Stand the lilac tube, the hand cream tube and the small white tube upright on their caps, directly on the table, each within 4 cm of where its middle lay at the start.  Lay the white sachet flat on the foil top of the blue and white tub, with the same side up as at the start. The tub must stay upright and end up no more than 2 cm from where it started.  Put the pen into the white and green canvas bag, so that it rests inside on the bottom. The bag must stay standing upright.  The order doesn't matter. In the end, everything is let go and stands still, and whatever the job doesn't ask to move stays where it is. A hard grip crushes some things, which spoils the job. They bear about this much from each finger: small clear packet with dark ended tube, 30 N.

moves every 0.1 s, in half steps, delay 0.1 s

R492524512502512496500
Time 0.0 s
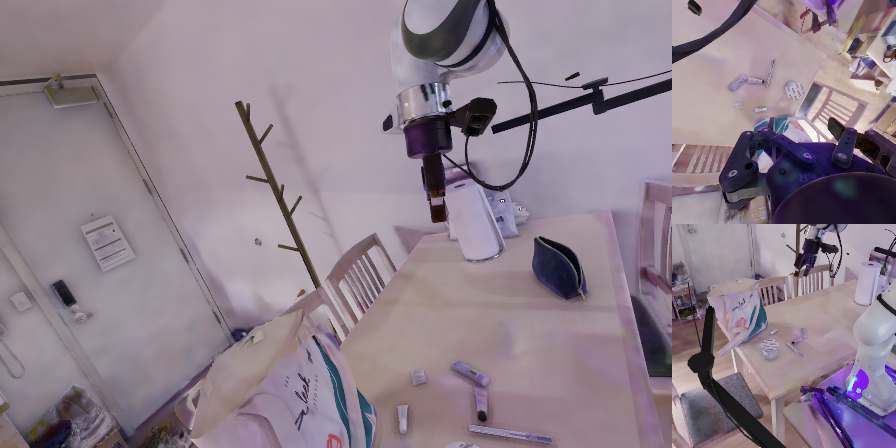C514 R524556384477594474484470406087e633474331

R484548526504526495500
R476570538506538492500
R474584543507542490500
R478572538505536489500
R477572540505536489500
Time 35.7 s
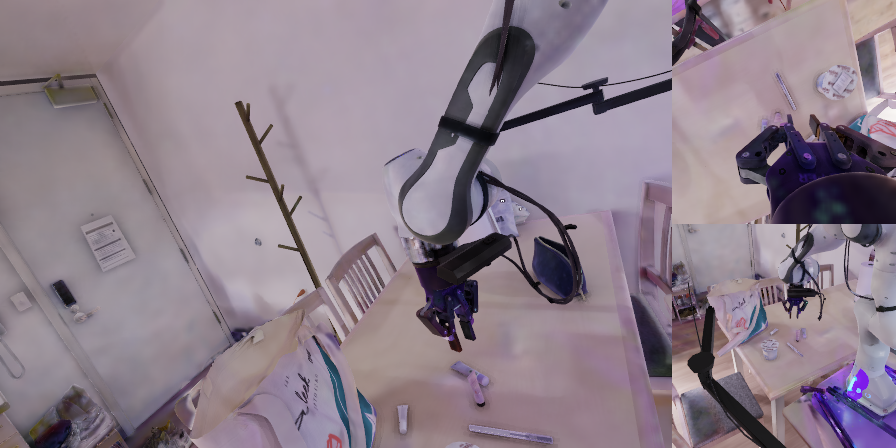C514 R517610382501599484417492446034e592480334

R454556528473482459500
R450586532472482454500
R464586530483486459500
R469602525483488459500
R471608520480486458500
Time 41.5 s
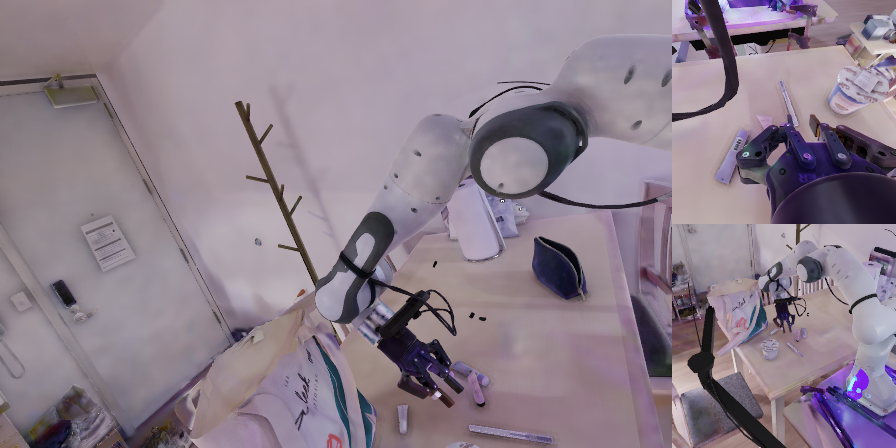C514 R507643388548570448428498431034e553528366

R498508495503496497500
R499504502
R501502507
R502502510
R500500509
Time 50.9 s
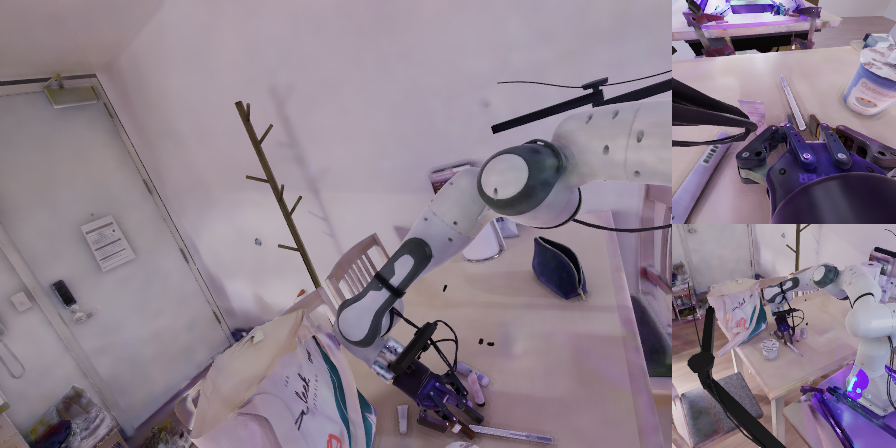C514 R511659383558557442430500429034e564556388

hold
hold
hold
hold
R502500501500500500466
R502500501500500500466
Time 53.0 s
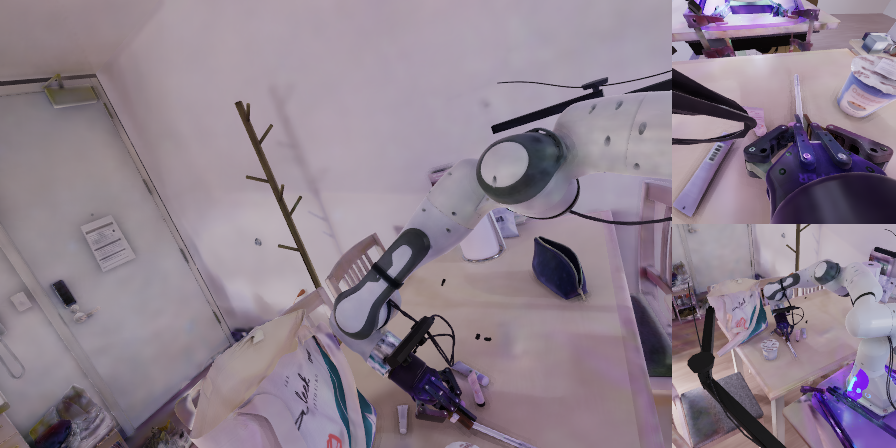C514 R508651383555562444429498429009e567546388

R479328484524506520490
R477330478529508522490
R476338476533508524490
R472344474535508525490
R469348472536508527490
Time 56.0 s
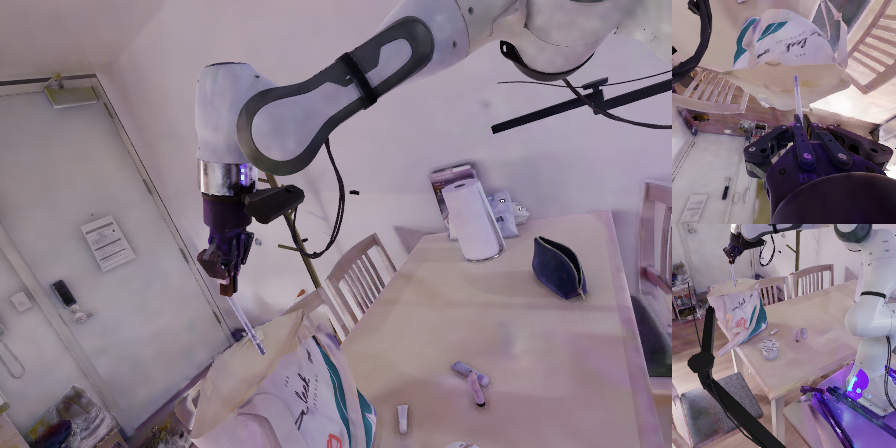C514 R430549381455589506475494403009e579496366

R460486521504494506490
R460486521504494506490
R467488520502496505490
R473488521
R477488520
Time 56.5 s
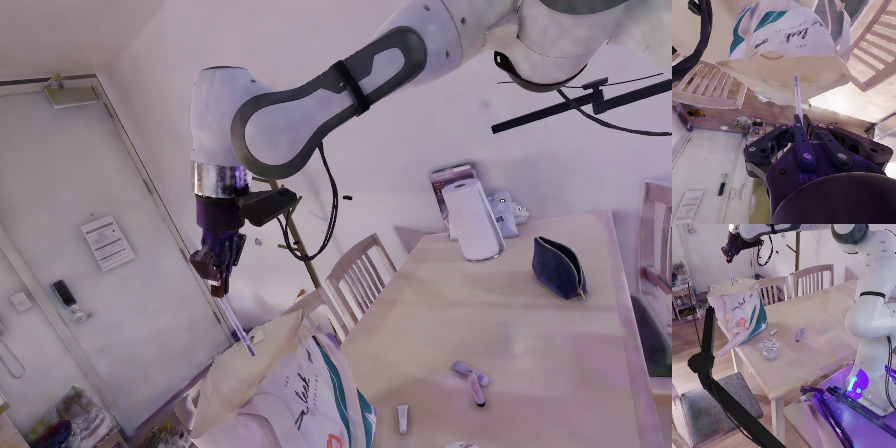C514 R427549381453588505478494403009e576498367

R480488519
R481488518
R484490517
R486492516
R492496512
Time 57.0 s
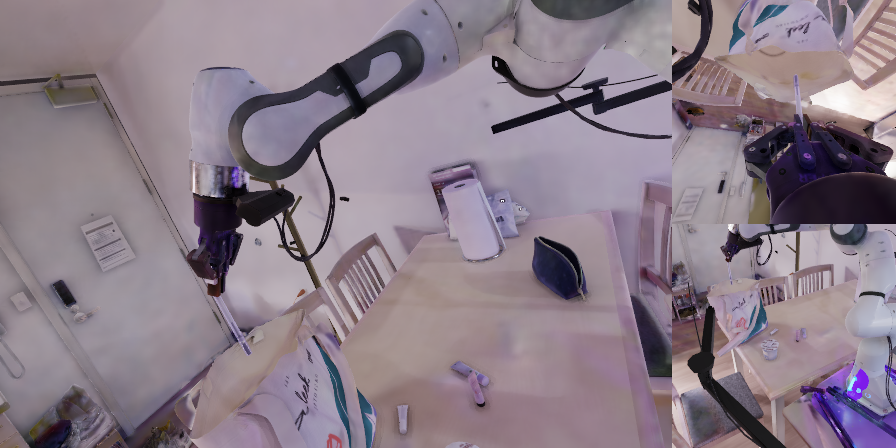C514 R425548382451587506478494403009e575499367

R497496507
R501498503
R504498500
R505498498
R505500498
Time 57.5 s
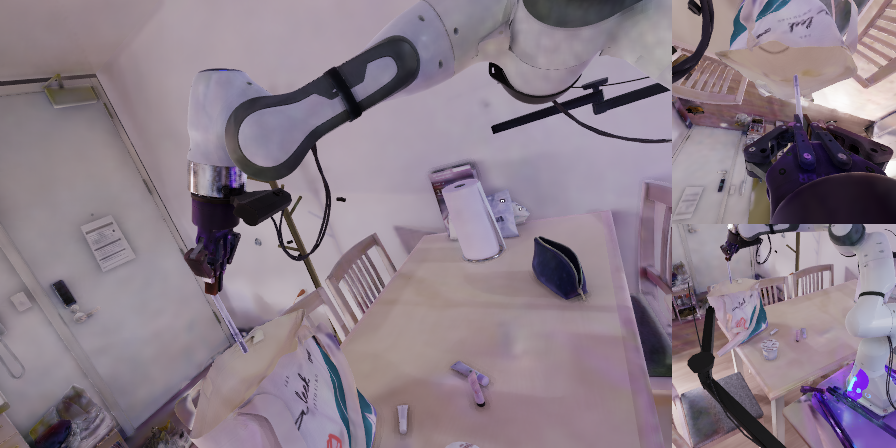C514 R424547383451587506478494403009e574501368

R504500500
hold
hold
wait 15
R498528499500500496490
R496556500498500490490
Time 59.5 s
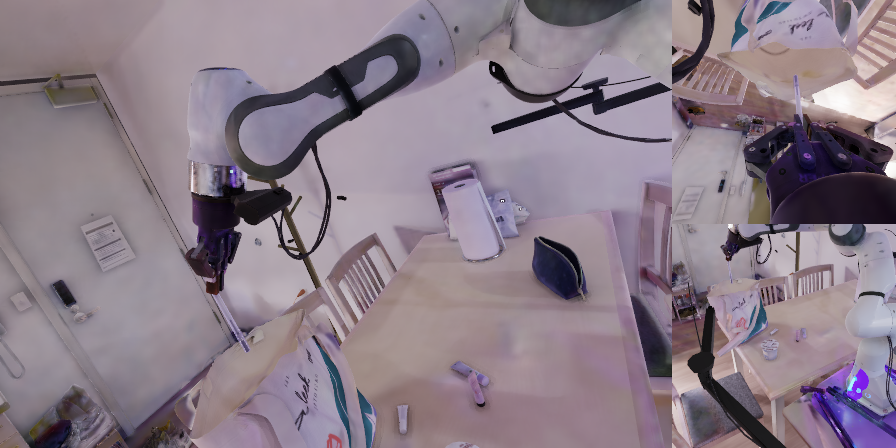C514 R424548383452588506478495403009e574501368

R490582502497500488490
R481598502496500485490
R476594500495500487490
R471594500494498489490
R469592501494500489490
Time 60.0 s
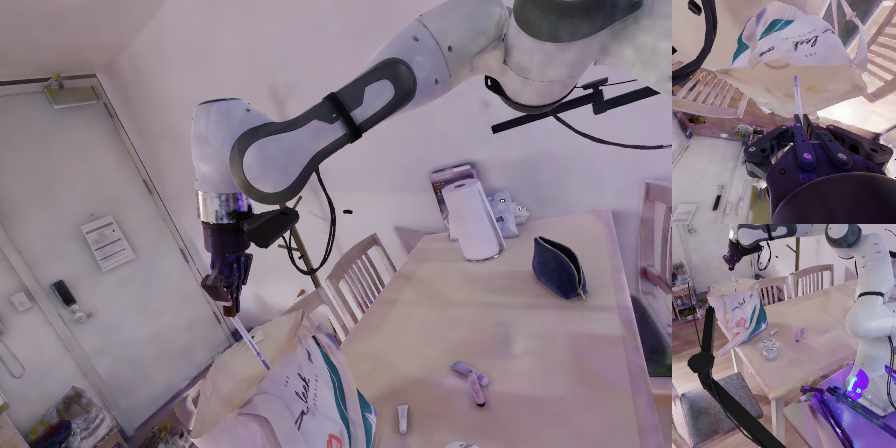C514 R426563384462592505478496403009e571505369

R468582503493500490490
R468586503494498489490
R468592503494498489490
R468586503496498489490
R468592503496498489490
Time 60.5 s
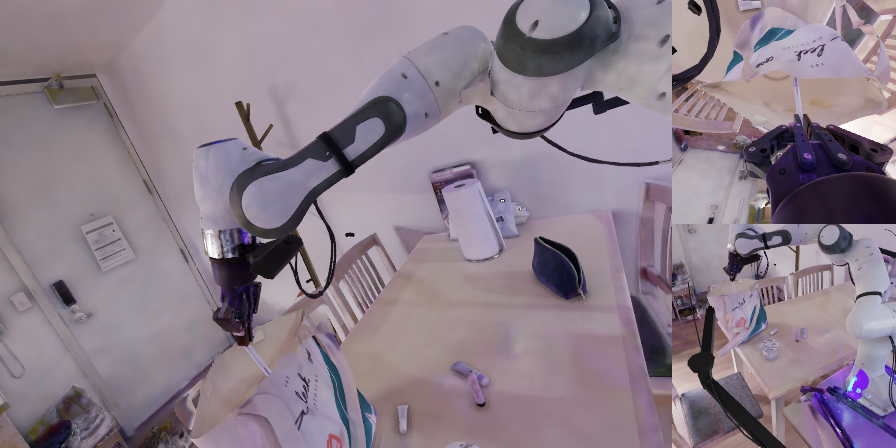C514 R425579384470595502478495403009e565513370

R470598504496496489490
R471592502497496492490
R472596503497496492490
R473600501496496489490
R475594502498496490490
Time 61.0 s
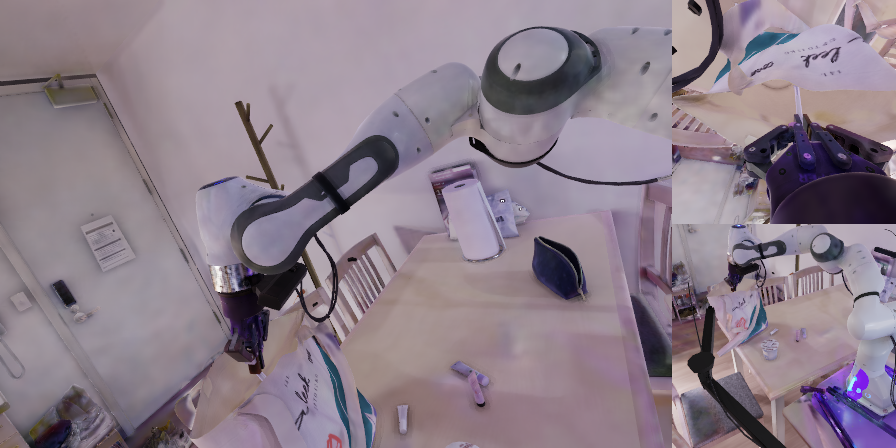C514 R425594384477597500479495402009e559522369

R475598502498496490490
R476602500498496490490
R478596501497496492490
R478590501499498493490
R479580502498498495490
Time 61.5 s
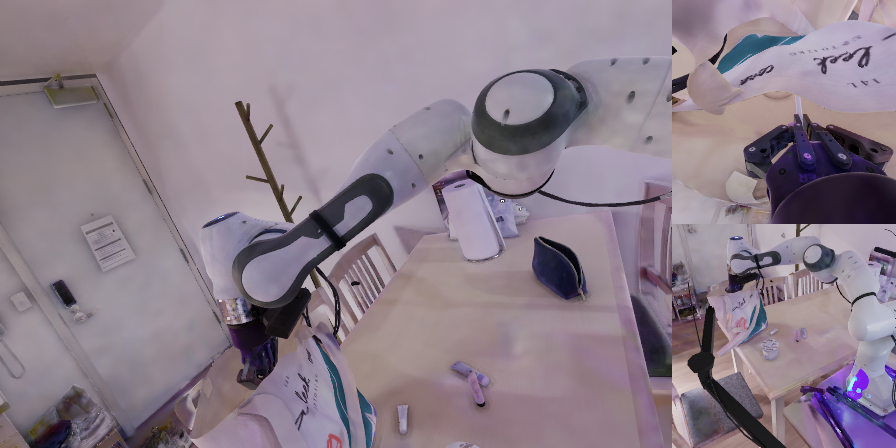C514 R424609385483599498480495402009e553532368

R482570501500498496490
R484560501
R484548501502498496490
R487544500e477554474
R487540500
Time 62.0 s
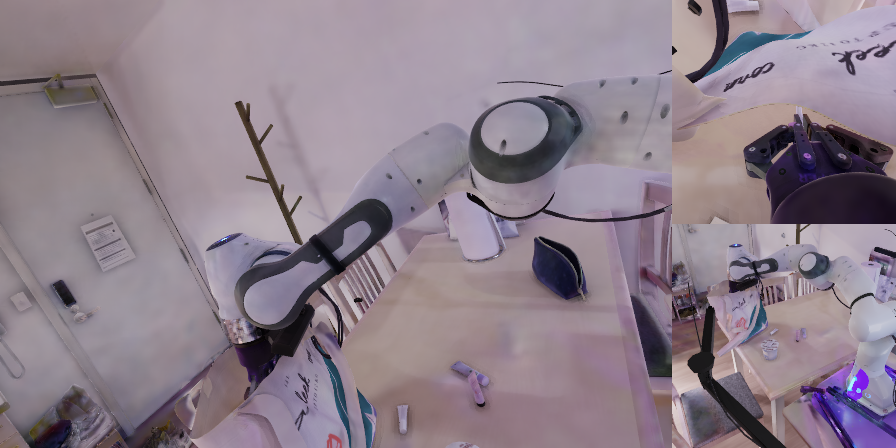C514 R423617385486599498481495402009e550538366

R487542499501498498490
R490542498
R490544498499498497490
R490542498e481548474
R490536498
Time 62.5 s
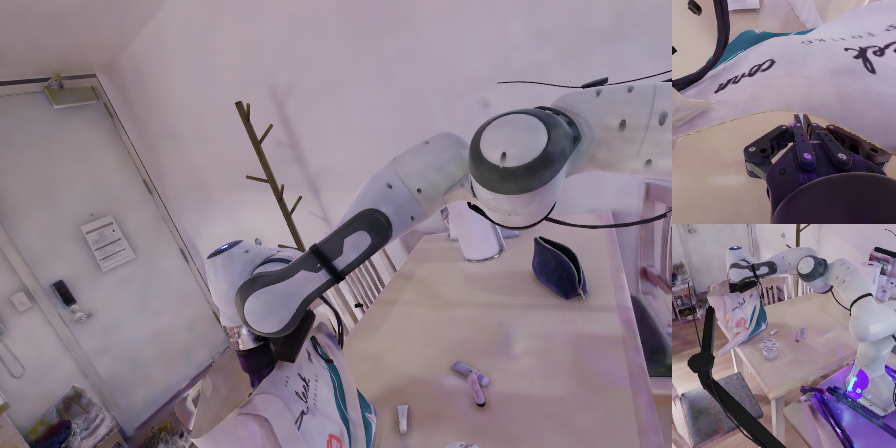C514 R423620385487599498482496402009e549541365

R489530495
R490524493
R492522494
R492522494
R491520496
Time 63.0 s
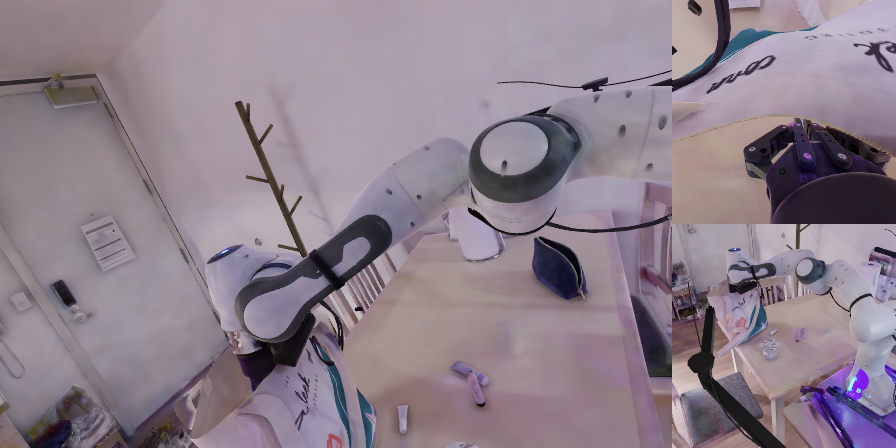C514 R423623385488599498482496402009e548544364

R491512500
R494502504
R498494505
R500492504
R502494501
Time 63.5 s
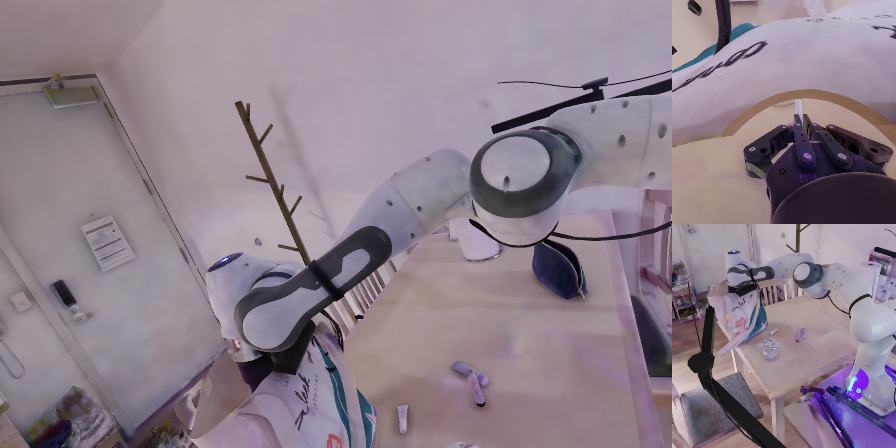C514 R422625385487599498482496402009e547547362

R502498496
R502500496
R503500497
hold
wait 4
R503500499500500500514
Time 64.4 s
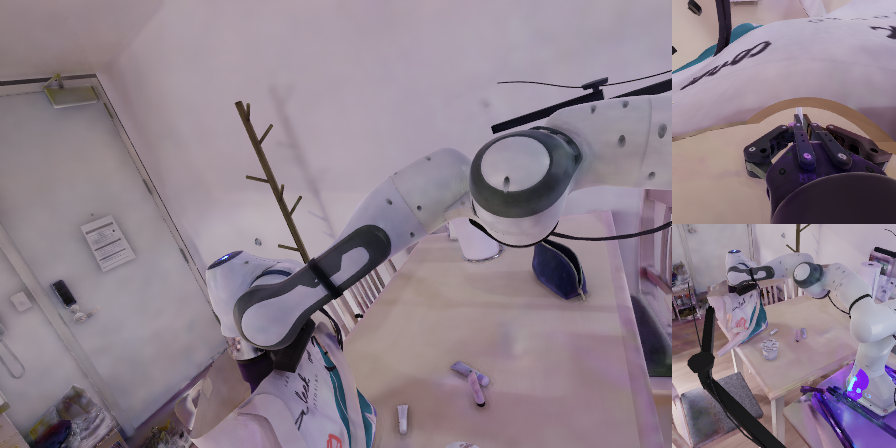C514 R422624385487599498482495402009e547547362

R503498499500500500514
R502498501500500500514
R501496503500500500506
R501496503
hold
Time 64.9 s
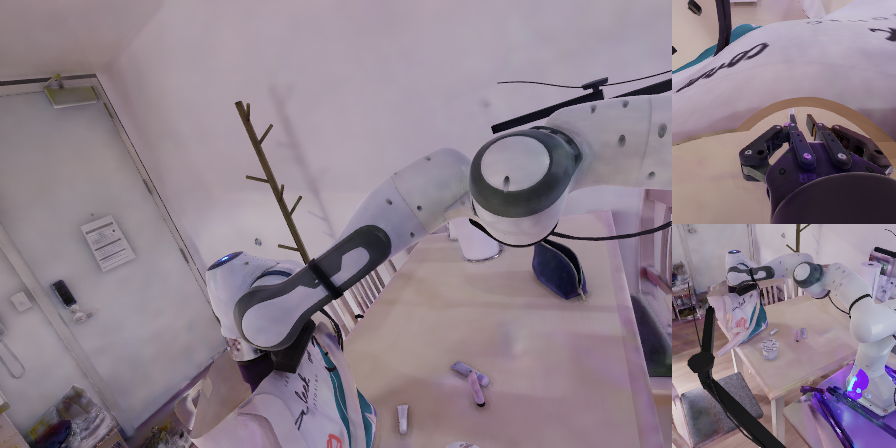C514 R422625385487599498482495402023e547546362

hold
hold
hold
hold
hold
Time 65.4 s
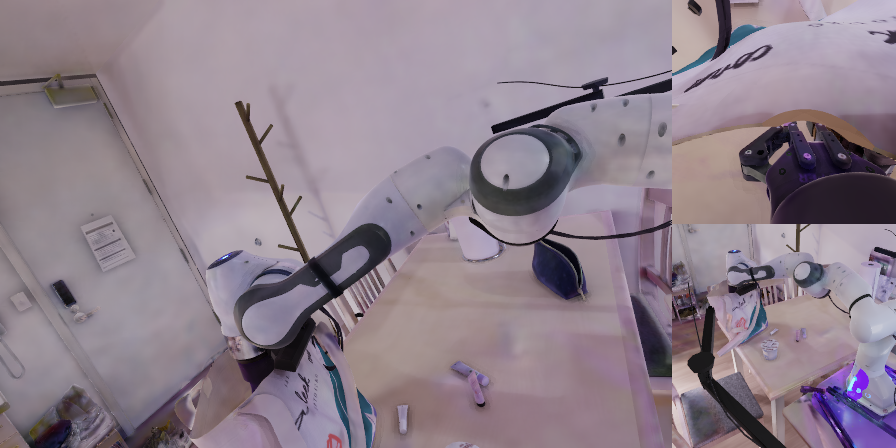C514 R422624385488599498482496402023e548545363

R498472499501502503500
R496442498502502505500
R495400498500504509500
R494370495500508513500
R496352494500510515500
R501346494501510516500
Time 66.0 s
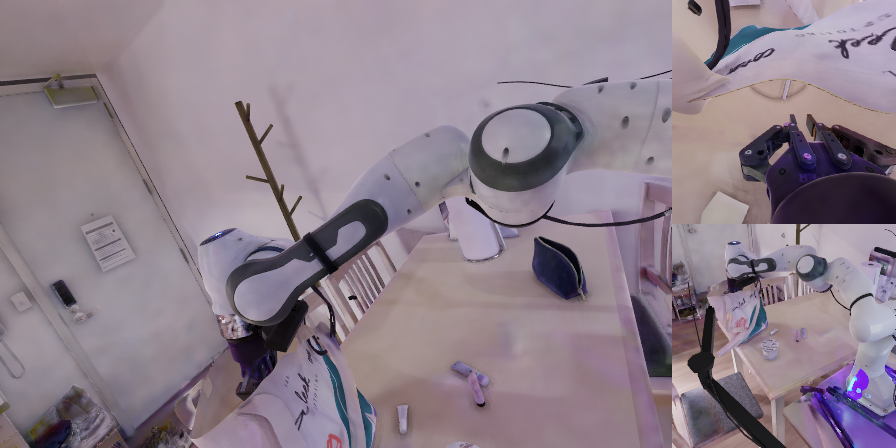C514 R421607385482598499481495402023e550536364

R503348493501508516500
R504350491501508516500
R511352490503506517500
R518354489503506517500
R541386482503506512500
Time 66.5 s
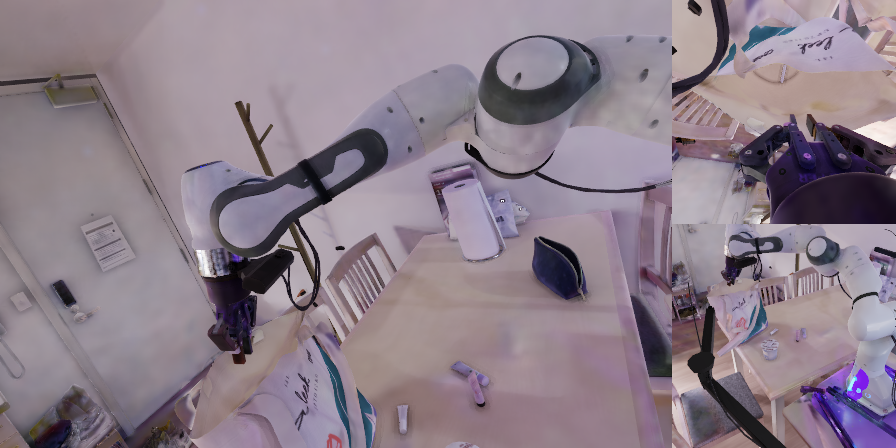C514 R421578385473596500479494402023e559519367

R563418478502504510500
R578442474503504508500
R562470480502504505500
R571486480503504503500
R576496473503504503500
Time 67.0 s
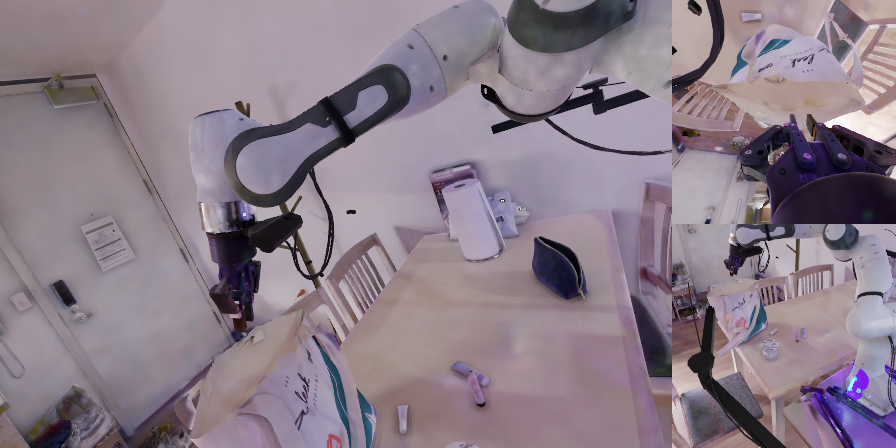C514 R433566382470595501479494402023e572504369

R585500468500504504500
R568494476502504505500
R573502485504508502500
R573508489503510499500
R577514489502510496500
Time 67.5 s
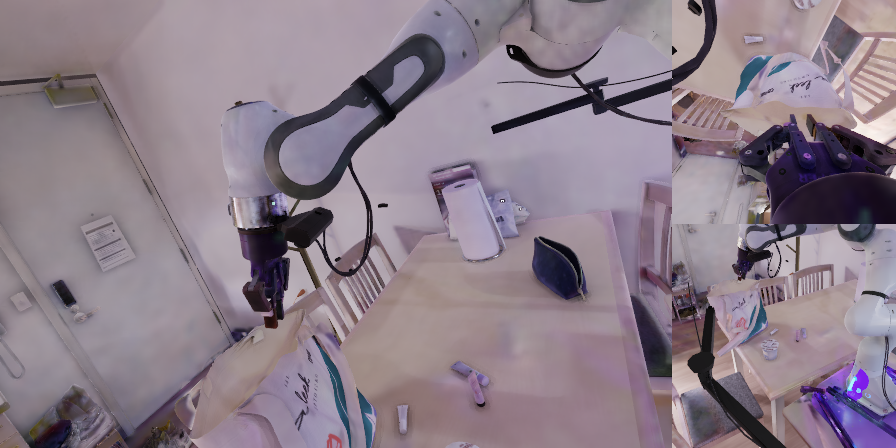C514 R447570379472596501477494403023e584494368

R556504493502508501500
R550508501501512498500
R547516508500514496500
R549524513499516493500
R531512510500512496500
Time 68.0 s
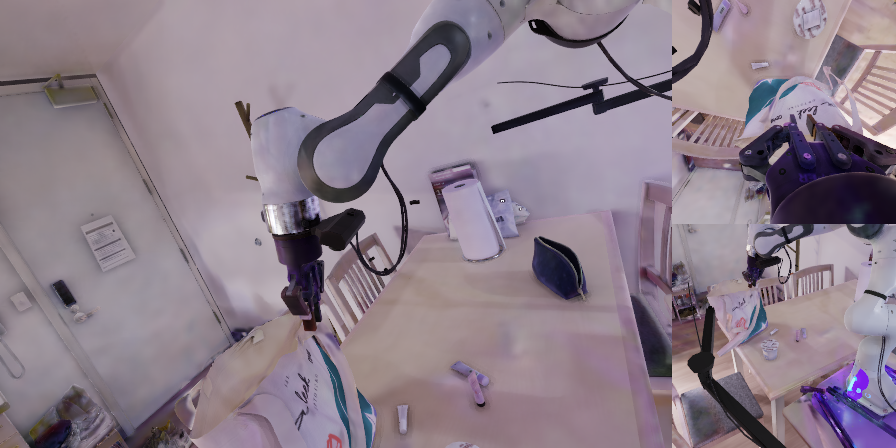C514 R462579381480598501470494405023e591489367

R528518515501512494500
R528522521500514491500
R533532528497518488500
R520518523498514490500
R518522524496514489500
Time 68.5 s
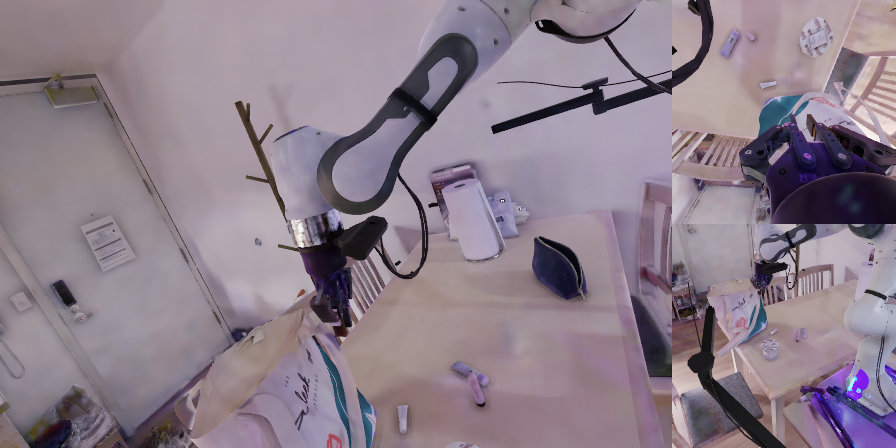C514 R472588386490599500461496408023e592489368

R518528524494516489500
R522540528491518485500
R509530519493514490500
R504534520492514490500
R505538522491516487500
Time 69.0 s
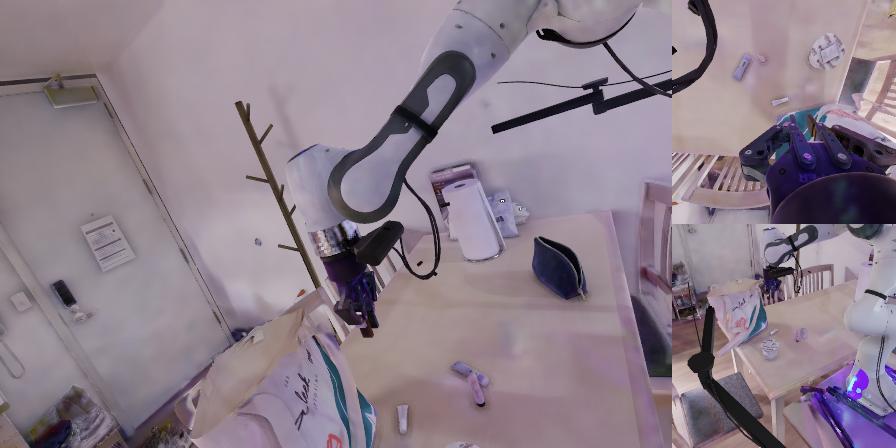C514 R482597392500600497452497412023e592491371

R509544528490518484500
R495530522492514490500
R493534525490516489500
R496538529488518488500
R501546536485520484500
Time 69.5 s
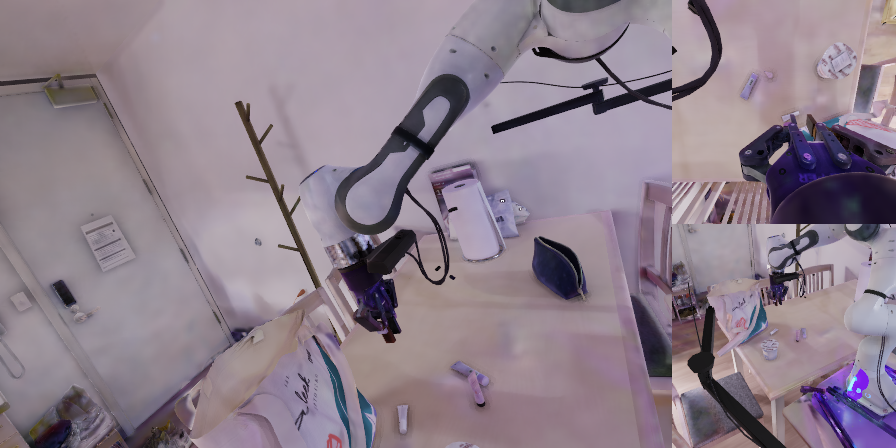C514 R491607398511599490443498418023e590496376

R489534528488514488500
R490538531488516488500
R492542532486518487500
R500550538485522484500
R489538530487518490500
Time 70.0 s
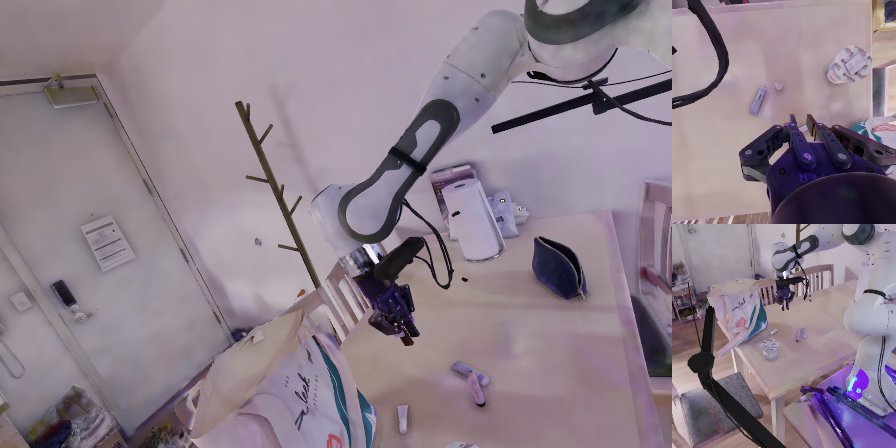C514 R499617404521596480435499424023e588503383

R490542533487518490500
R493546534486520487500
R501554542485524484500
R490542533489518491500
R491546535487520490522
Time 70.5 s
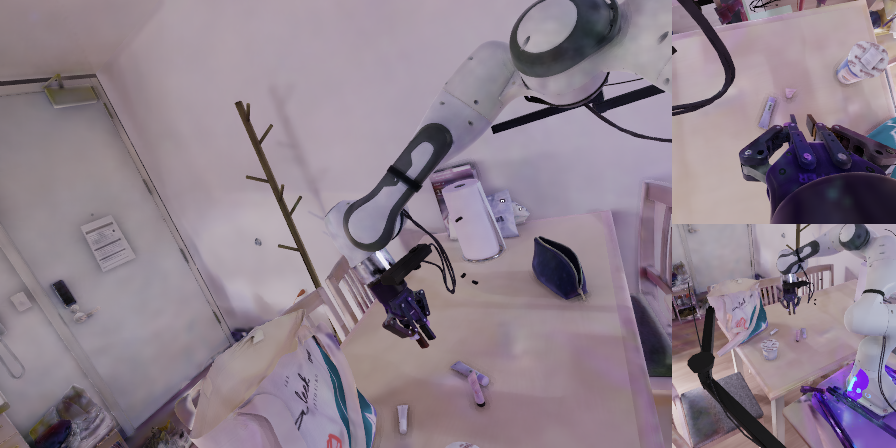C514 R506627411527591469426499433023e587512389

R496550538485522489522
R502556545482524485519
R491544535487518490510
R491550538486520492500
R494552537484520491500
